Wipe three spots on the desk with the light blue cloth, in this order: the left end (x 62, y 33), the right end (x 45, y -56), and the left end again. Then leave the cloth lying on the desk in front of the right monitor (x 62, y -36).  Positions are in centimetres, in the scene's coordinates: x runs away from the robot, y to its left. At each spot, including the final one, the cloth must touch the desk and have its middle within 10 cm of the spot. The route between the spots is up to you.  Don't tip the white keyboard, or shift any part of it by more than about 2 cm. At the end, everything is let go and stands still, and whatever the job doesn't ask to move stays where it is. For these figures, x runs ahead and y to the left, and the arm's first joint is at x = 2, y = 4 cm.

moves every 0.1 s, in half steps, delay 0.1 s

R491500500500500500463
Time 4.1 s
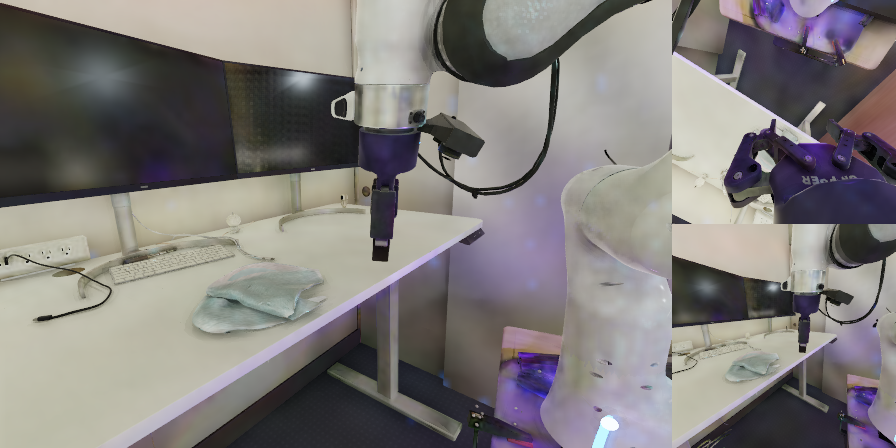C514 R515540366497598522482521404088e634458331

R482500499498502499463
R456500501496504500466
R429500499493506501476
R393502499491510500485
R367508501489514499494
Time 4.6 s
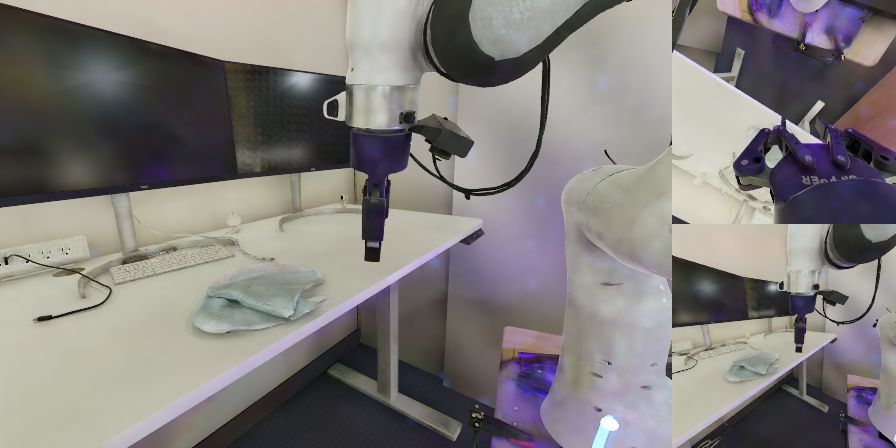C514 R511540366496598521482520404054e629455333

R344516499486516497500
R331522499484516496500
R324530499481516496500
R322536498481518496500
R323544497481518496500
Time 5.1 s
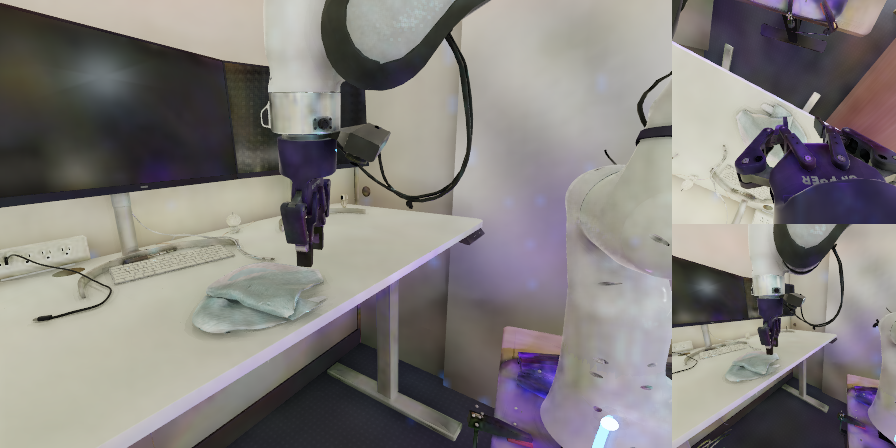C514 R486542366497599514475513404051e603446340

R325548498483518497500
R334558498485516498500
R340566502488516498500
R367568503489514499500
R390568504491512500500
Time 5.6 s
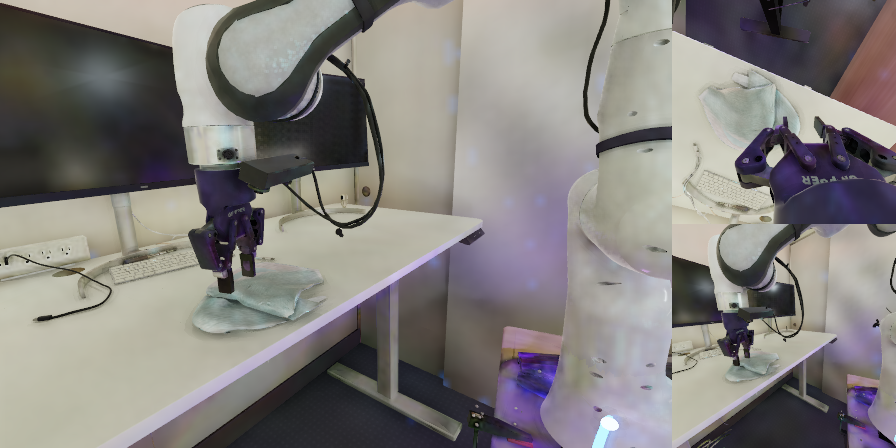C514 R459552364500600504466504406051e573446351

R421552506493510501500
R444536505496508500500
R465516505
R478500506
R484494507
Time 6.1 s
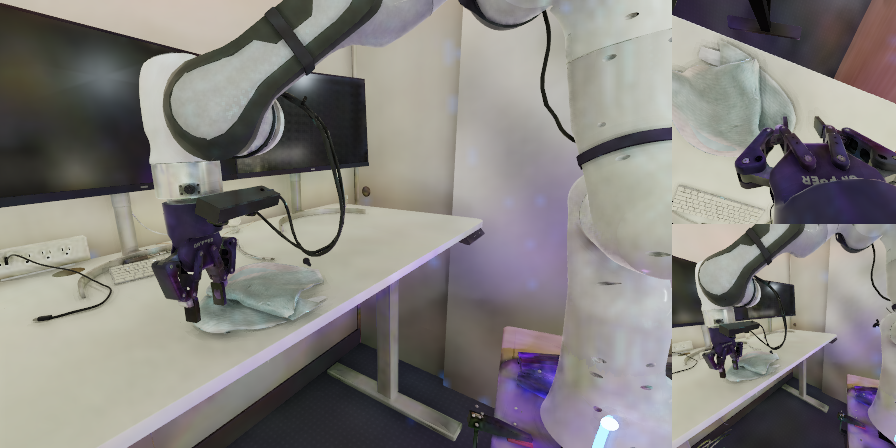C514 R448562364501600499463499407051e558451358

R490492506
R492492507
R493494505
R494496506
R496498503
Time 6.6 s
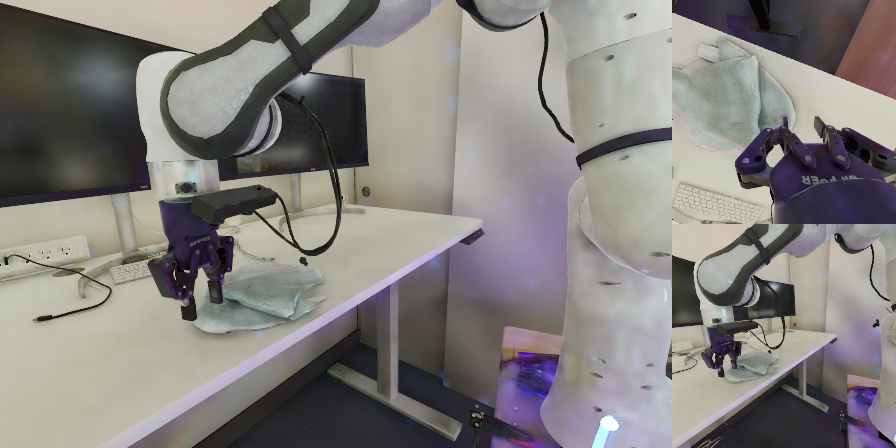C514 R447561365500600499462500408051e558451358

hold
hold
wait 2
R503506504
R504510505
R503516506
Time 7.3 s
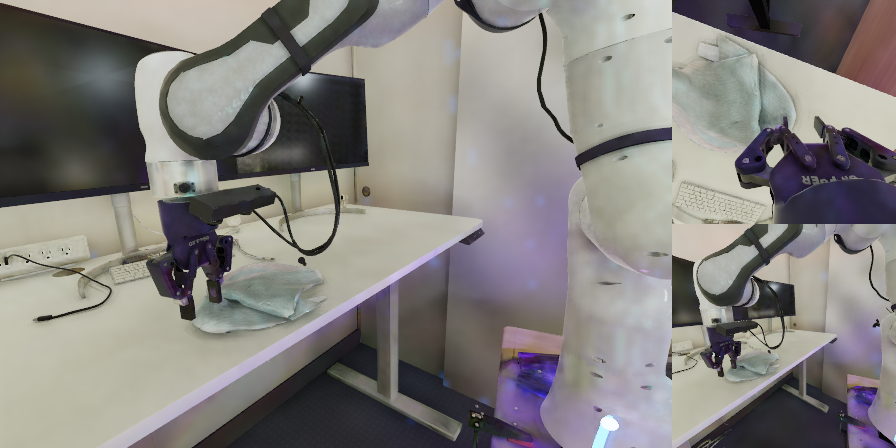C514 R446562365500600500461500408051e557451358

R503514506
R503516504
R503518504
R503520504
R503520504
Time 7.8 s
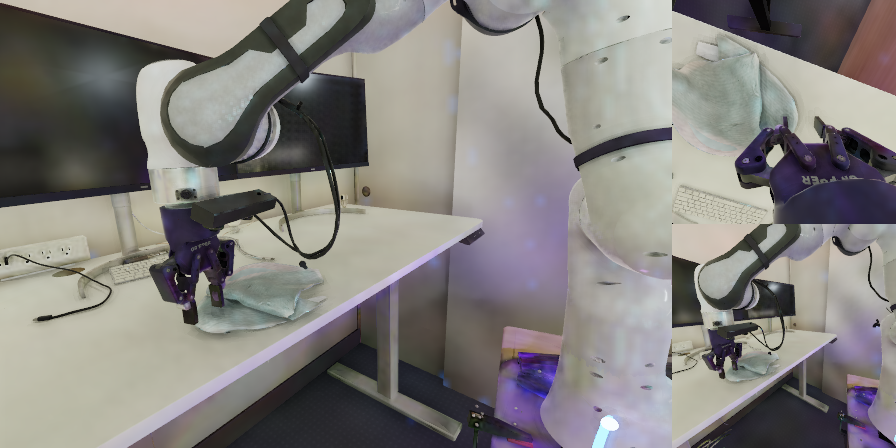C514 R447564366501600499461500408051e556452359

R504522505
R505524503
R505524503
R506524501
R506524501
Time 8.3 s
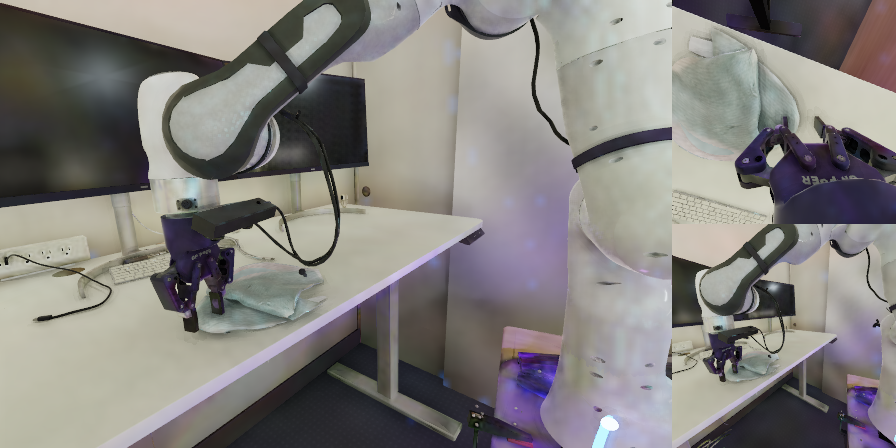C514 R446567366501600499461500408051e555453360

R506524501
R505520503
R506520501
R506522501
R508528502
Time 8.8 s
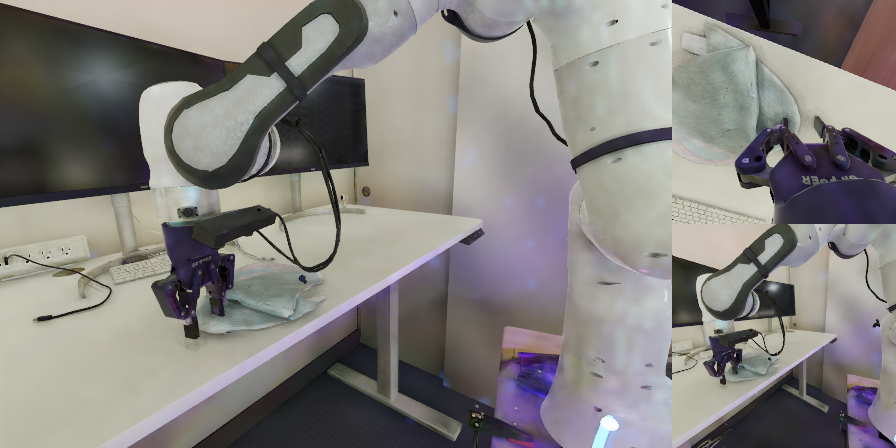C514 R446570366501600499461500408051e554453360

R508532502
R500500500
R500500500
hold
hold
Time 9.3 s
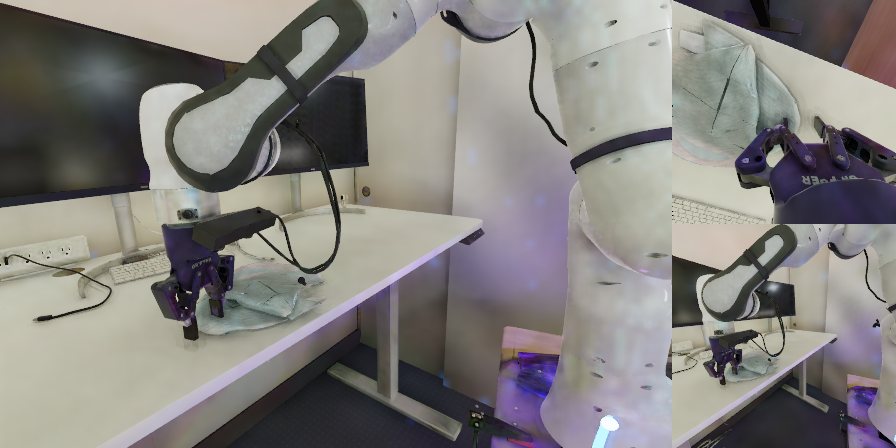C514 R446570366501600500461500408051e553454360

hold
hold
R503504499500500500460
R503506499500500500460
R503506499500500500460
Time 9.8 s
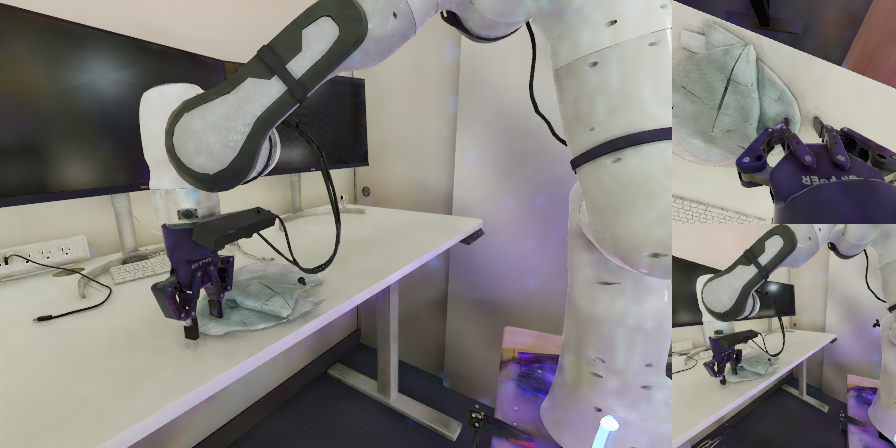C514 R446570366501600500461500408043e553454360

R504506497500500500462
R502506497500500500471
R503506495500500500481
R504506497500500500490
R504506500500500500490
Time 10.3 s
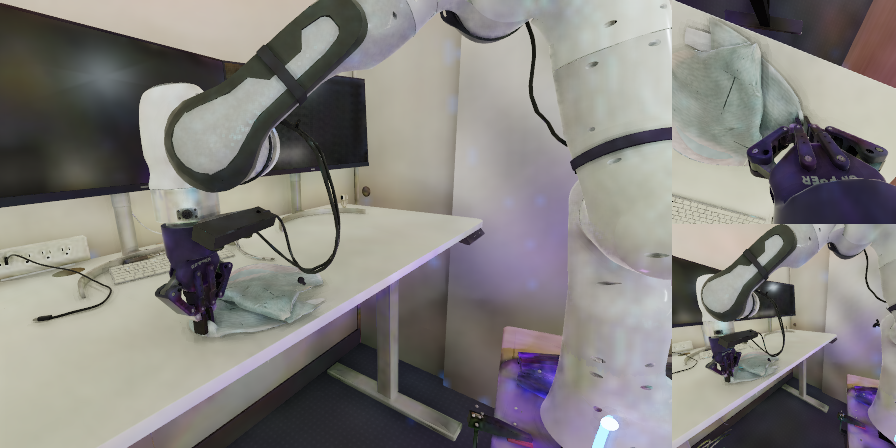C514 R445570366501600500461500408010e553454360

R503504499500500500490
R503504499
R503504499
R503502499
R503502499
R503502499
R503502499
R503502499
R503502499
R492492489
R482482479
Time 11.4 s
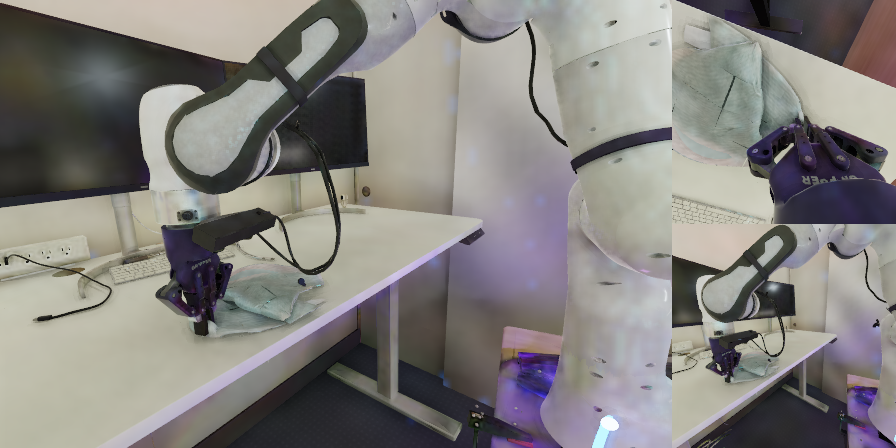C514 R445571366500600500461500408010e553454360

R452482447
R421482421
R391486395
R370490385
R357492383
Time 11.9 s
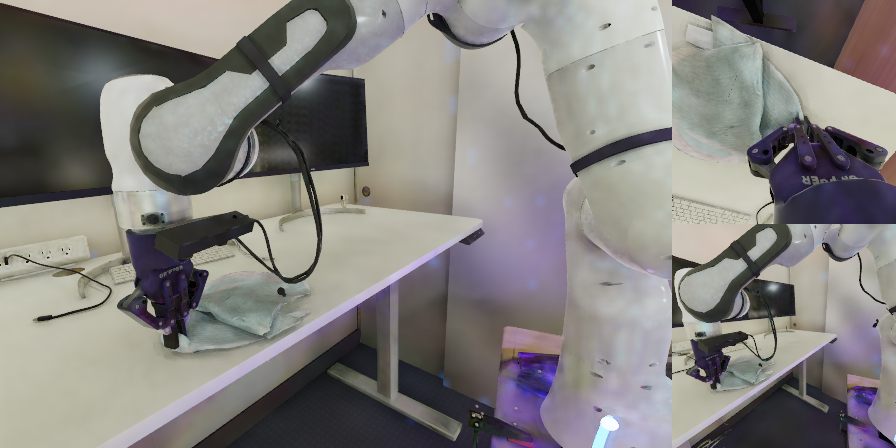C514 R437569354499600500462499408010e548457358

R352494384
R362494399
R373494415
R403492448
R430490474
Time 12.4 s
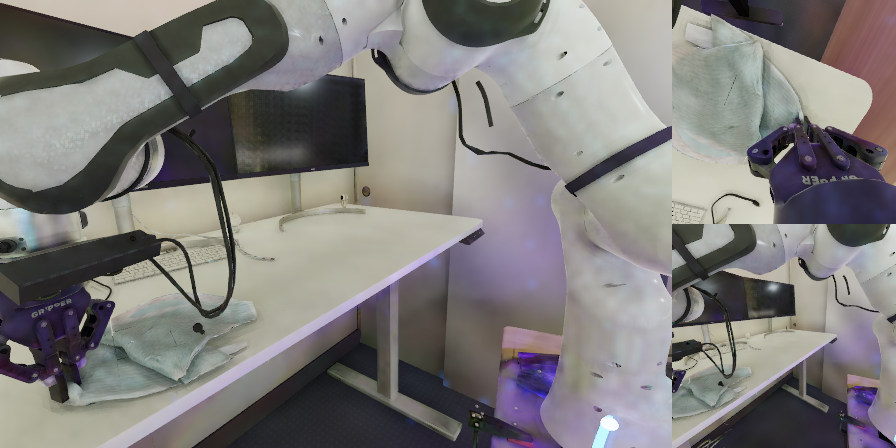C514 R416570331500600499462499407010e531470353

R474486513
R511486538
R558486572
R600484595
R634484617
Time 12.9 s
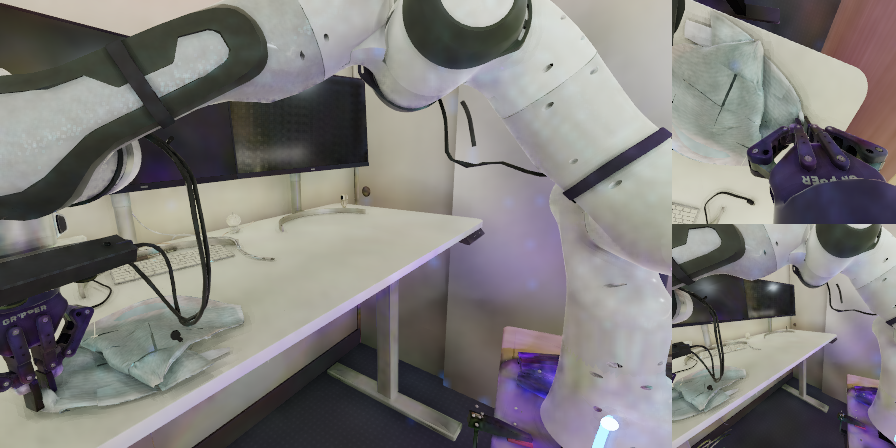C514 R413571332500600500461499408010e529473353

R660484624
R671484628
R675484626
R671484624
R667484624
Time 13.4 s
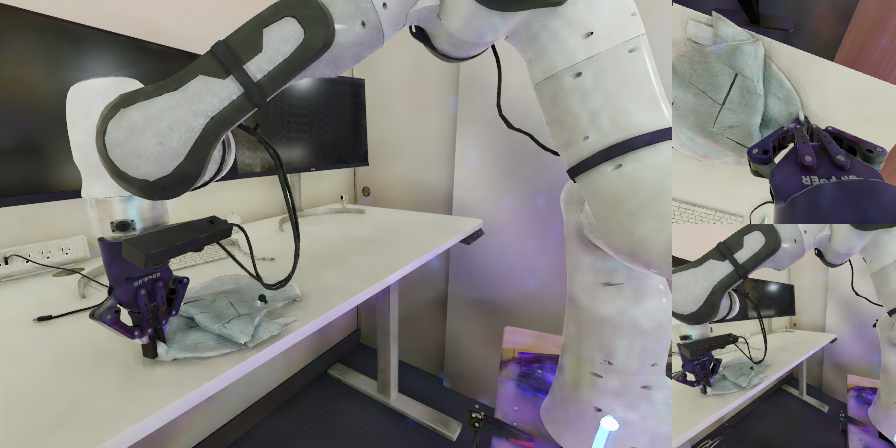C514 R436571355501600500459500409010e546458359

R659484626
R652484625
R644484627
R638484626501494503490
R631484626501494503491
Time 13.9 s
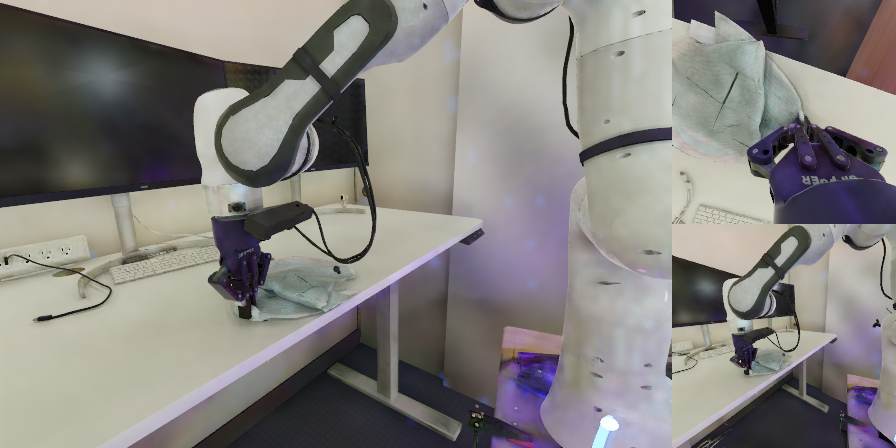C514 R462571380502600500459501409009e564449358

R625484628500494504491
R620484630500494504491
R614484631500494504491
R609484633499494502491
R603484634498494503491
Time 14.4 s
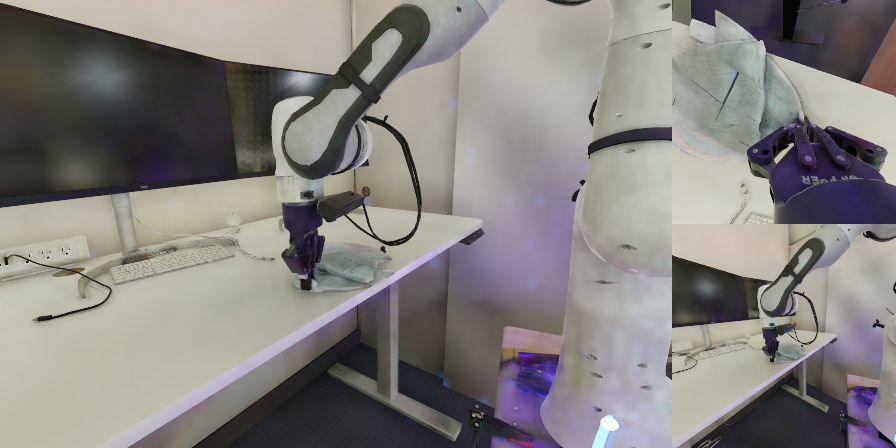C514 R485571406502600500459501409009e575445358

R600484637498494503491
R595484641500494504491
R590484642501492503491
R586484645501492503491
R581486649501492503491
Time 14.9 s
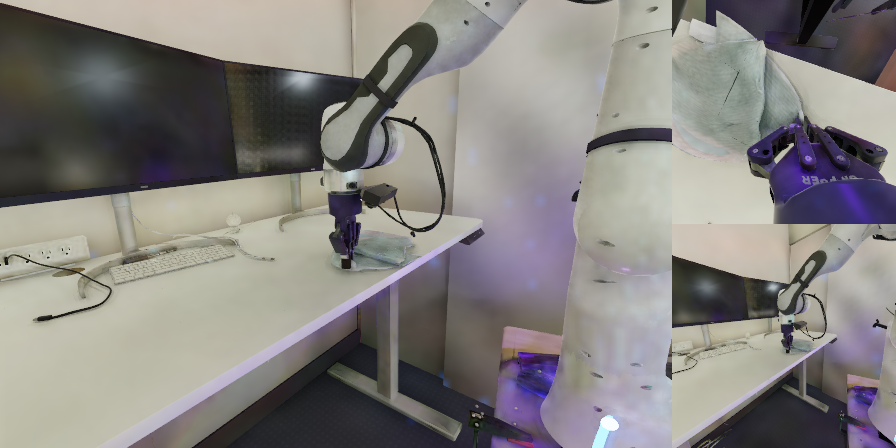C514 R506570433501600500458500409009e579445362

R576486658501492503491
R572490665500494500491
R569492667500494500491
R565492670497494501491
R565492670496492500491
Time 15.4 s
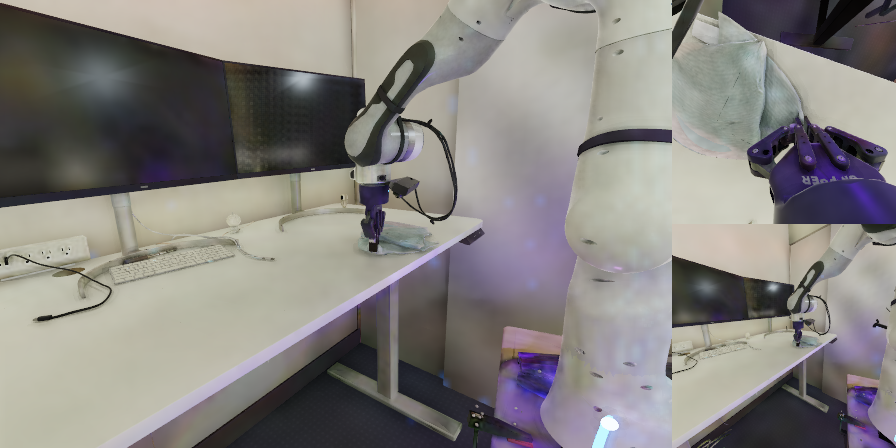C514 R524569460500600502458502409009e578447370

R567492671496492500491
R566492673496492500491
R559492664496492500491
R554494657496492500491
R535494625496492500491
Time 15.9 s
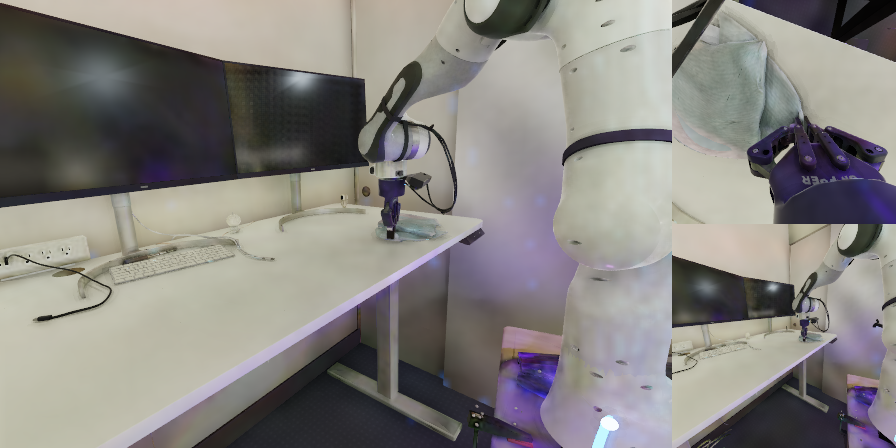C514 R540569489501600502459502409009e574453384

R521494597495494502491
R502492561495494502491
R493490537496492503491
R488486521496492503491
R488486514496492503491
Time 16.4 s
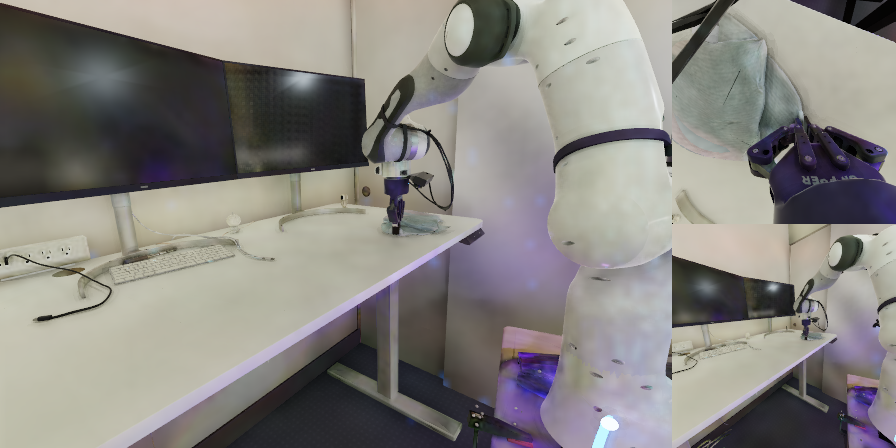C514 R545570502502600502459502409009e571459394

R490484510496494503491
R491486508496494503491
R491488508496496503491
R494494506
R497498505
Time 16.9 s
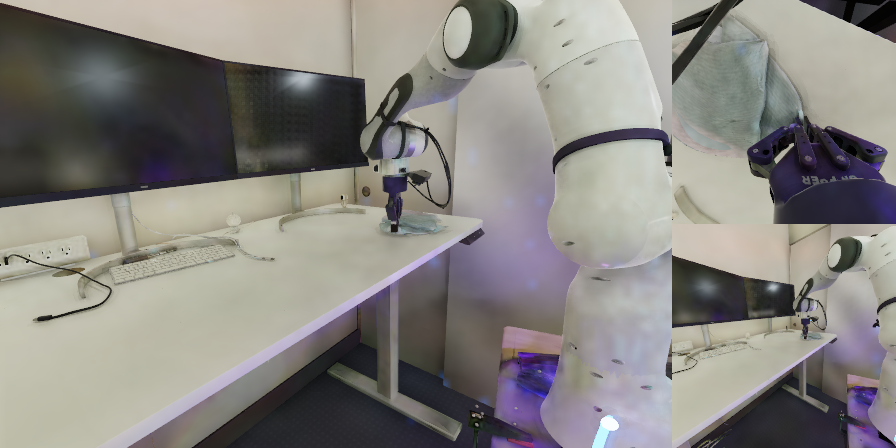C514 R544569503501600500461501408009e571459394

hold
hold
hold
hold
hold
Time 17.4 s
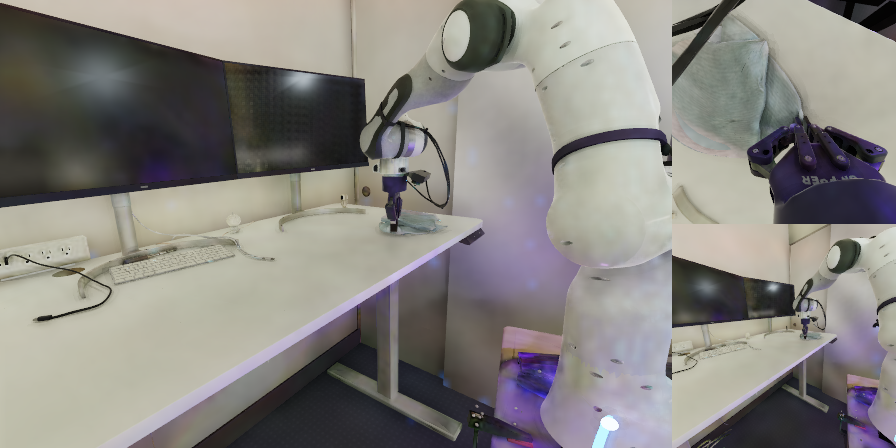C514 R544569504501600500461500408009e571460395

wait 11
R494498483
R485498469
R465498428
R447500390
R426498350
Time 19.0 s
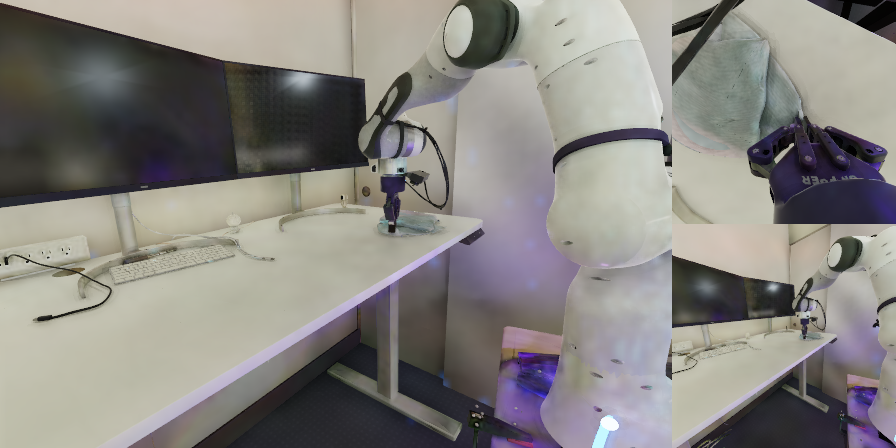C514 R541569499500600498462498408009e571458393

R415498326
R412496310505500498491
R414496307507500499491
R417496309507500499491
R419498314507502499491
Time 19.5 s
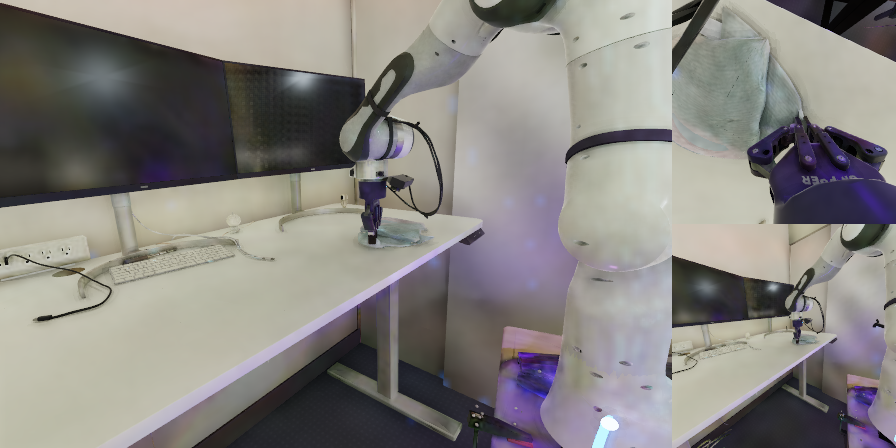C514 R521569469500600497462497407009e573450377

R416498319507502499491
R413500325507502499491
R408500329507502499491
R405500334507502499491
R402500339507502499491
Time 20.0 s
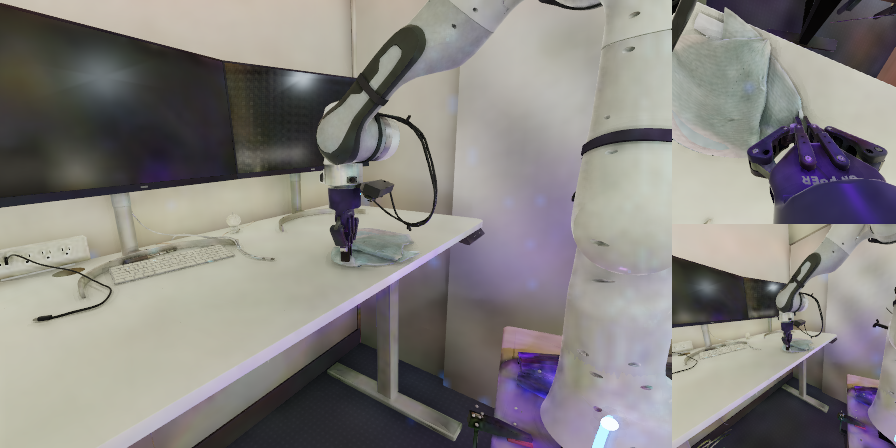C514 R502568433501600497462497407009e577446364

R398500344506502501491
R393502348506504501491
R386504351506504501491
R380504354506504501491
R370504360506502501491
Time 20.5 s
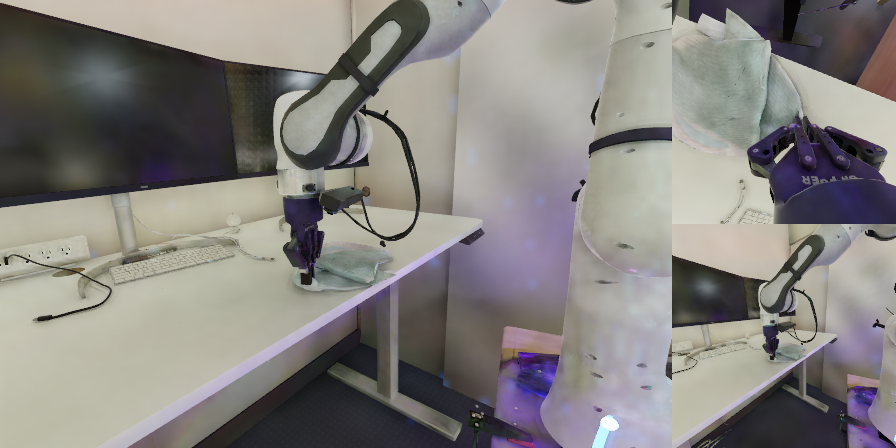C514 R481568401501600498462498407009e575446357

R360508366
R353512369
R348516371
R343516370
R340518373
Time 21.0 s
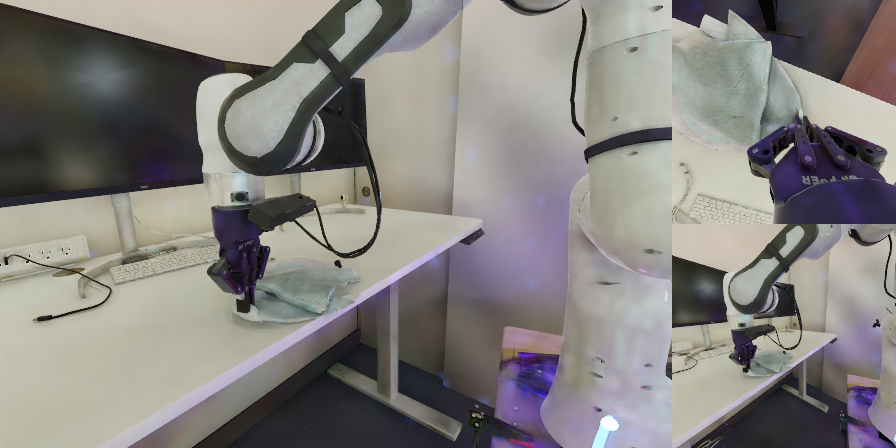C514 R457566372499600500463499407008e564449356

R334518374
R328520378
R324520380
R324522385502504497491
R324524389502504497491
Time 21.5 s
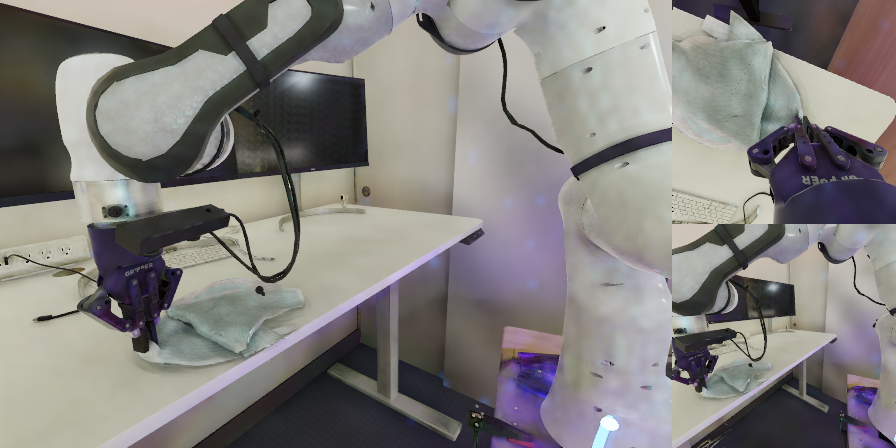C514 R430565346499600499463499407008e544460356

R346526411502504497491
R366526432502504497491
R409526467504504497491
R442524493505504498491
R496520528505504498491
